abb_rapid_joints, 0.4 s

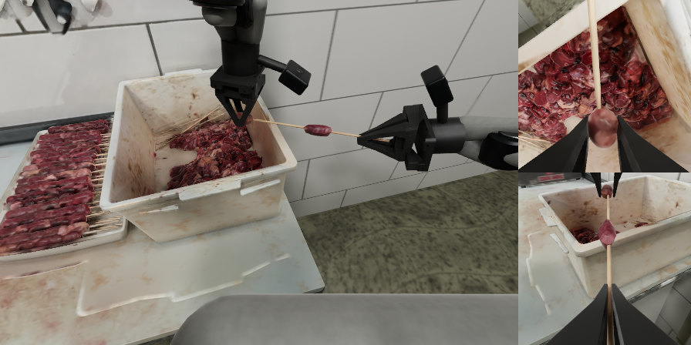R joints -20 104 -33 -137 66 -21 -45, 413 -120 208, 22 95 -23, 97 -22 0, 3. L joints -99 45 -80 -106 14 36 -79, 460 95 222, 0 5 -100, -96 27 1, 23. Torso joints 560. Base. Camera 62 60 487, 70 1 -72, 0 -100 -1
T_ROB_R: MoveAbsJ [-19.8,104.0,-32.7,-137.1,66.4,-20.5,-44.5], vmax, fine, tool0;
T_ROB_R: g_MoveTo 2.7;
T_ROB_L: MoveAbsJ [-99.0,44.6,-80.2,-106.3,14.5,35.9,-78.7], vmax, fine, tool0;
T_ROB_L: g_MoveTo 22.6;
Set_torso [560.0];
Set_base [0.0,0.0,0.0];

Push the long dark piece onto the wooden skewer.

T_ROB_R: g_MoveTo 0.0;
T_ROB_L: MoveAbsJ [-99.3,40.7,-80.2,-106.8,15.7,40.9,-77.9], vmax, fine, tool0;
T_ROB_L: g_MoveTo 15.6;
